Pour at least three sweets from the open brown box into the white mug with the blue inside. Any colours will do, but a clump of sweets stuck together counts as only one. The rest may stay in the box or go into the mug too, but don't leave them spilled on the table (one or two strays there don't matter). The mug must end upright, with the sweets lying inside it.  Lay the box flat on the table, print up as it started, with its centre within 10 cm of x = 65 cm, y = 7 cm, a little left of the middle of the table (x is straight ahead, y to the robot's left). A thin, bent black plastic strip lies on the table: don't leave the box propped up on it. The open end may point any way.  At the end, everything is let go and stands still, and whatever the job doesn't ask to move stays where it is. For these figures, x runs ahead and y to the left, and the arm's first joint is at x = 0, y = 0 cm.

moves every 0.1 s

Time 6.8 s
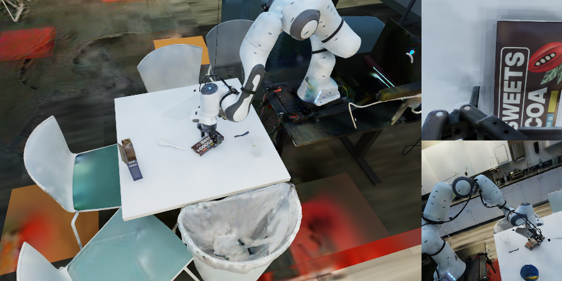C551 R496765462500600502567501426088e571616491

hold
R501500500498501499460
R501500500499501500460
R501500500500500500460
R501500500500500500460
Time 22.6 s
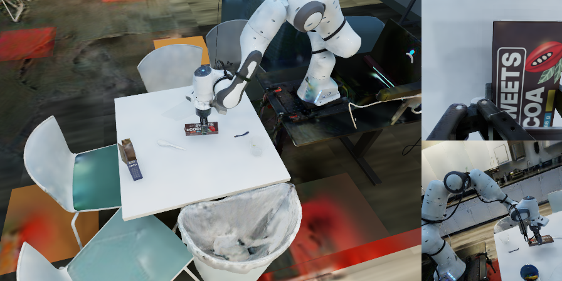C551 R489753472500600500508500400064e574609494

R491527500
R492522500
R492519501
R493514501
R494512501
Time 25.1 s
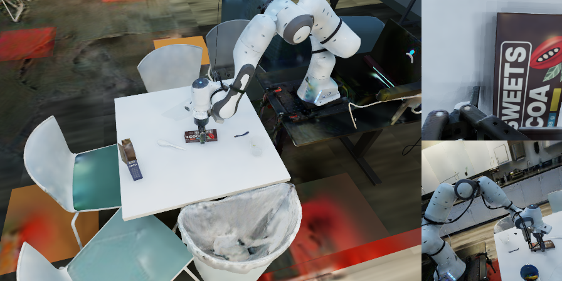C551 R487767472500600500510500400088e568620493

R502498501
R501498501
R501498501
R501498501
R501498501
R501498501
R501498501
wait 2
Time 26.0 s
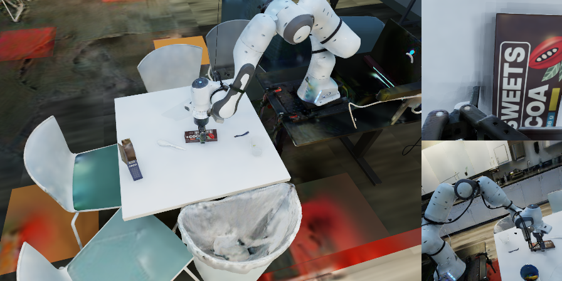C551 R487766472501600500509500400088e568619493

hold
hold
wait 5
R501490500
R500479500
R500462499
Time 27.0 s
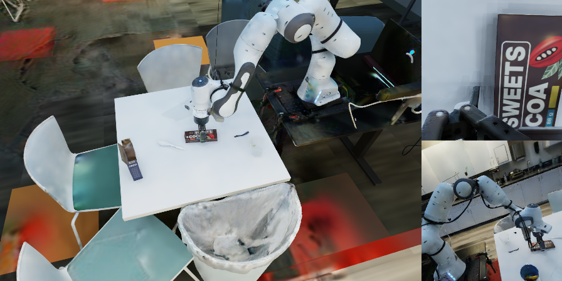C551 R487764472501600500509500400088e569617493

R501448499
R504437500
R506431501
R508429502
R509429504
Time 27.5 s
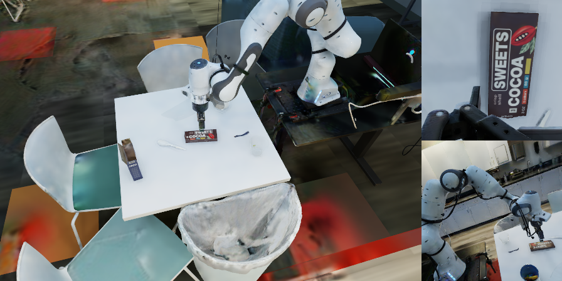C551 R486741471501600498510498401088e577605496

R508451504
R506473504
R504492504503501501500
R502503504503501501500
R500505503503501501500
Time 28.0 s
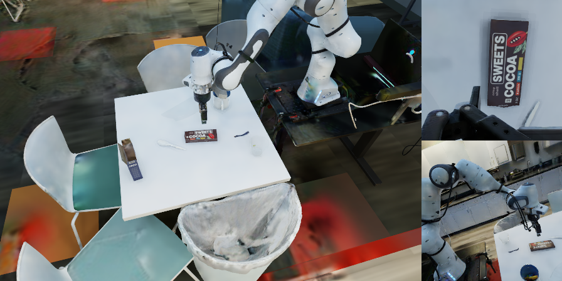C551 R489730472502600498511498401088e582598499

R497503502503502502500
R495502500502502502500
R494501499
R495501499
R495502500
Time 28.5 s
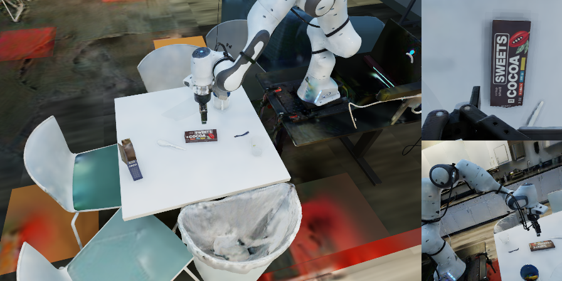C551 R489731472501600500509500400088e583598499

R496502500
R497502500
R498502500
R499501499
hold
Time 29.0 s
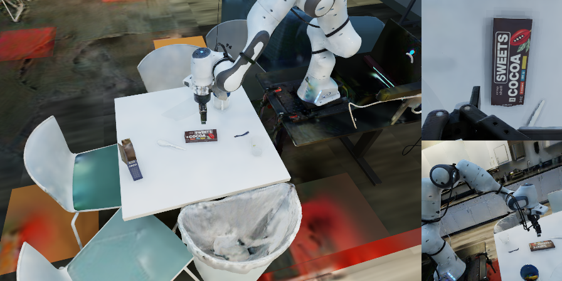C551 R488731472500600500509500400088e582598498

hold
hold
hold
hold
hold
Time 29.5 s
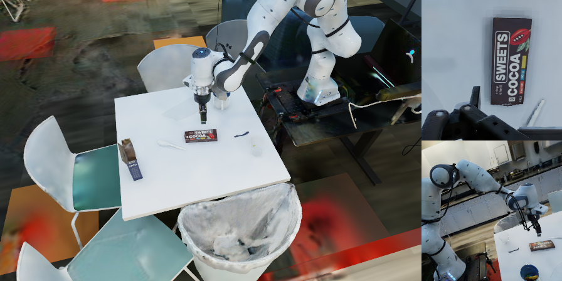C551 R488731472500600500509500400088e582598498

hold
hold
hold
hold
hold
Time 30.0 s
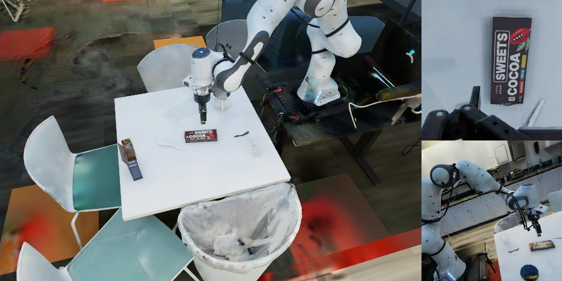C551 R488731472500600500509500400088e582598498

done
